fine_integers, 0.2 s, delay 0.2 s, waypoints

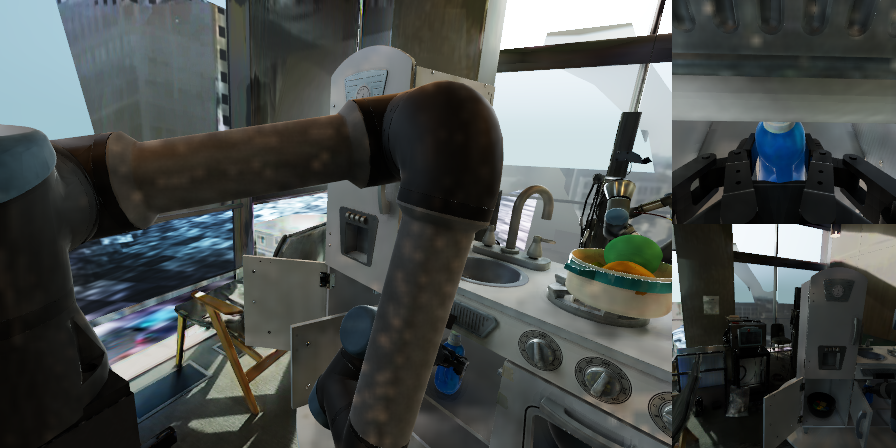R 569 -276 -178, 80 -33 -50, -37 -93 1, 38. Camera -66 -362 235, 84 49 -24, 51 -86 4
56880,-27639,-17772,25177,-4838,14511,3842

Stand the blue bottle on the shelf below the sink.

56875,-27634,-18120,25248,-4906,14329,0
